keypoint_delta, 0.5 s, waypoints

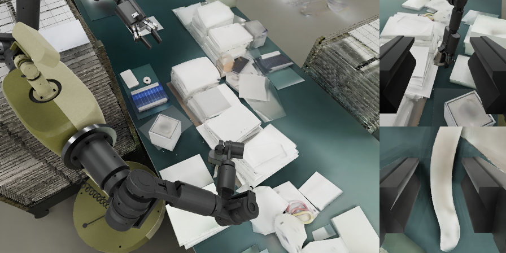R 143 1222 507, 6 98 17, 94 0 -35, 30. L -152 697 843, 62 43 -66, -73 -1 -69, 40. Camera 1235, 0 85 52, 100 0 0

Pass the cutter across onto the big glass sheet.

R496483496527501489470501510 L500500500497500497503500503
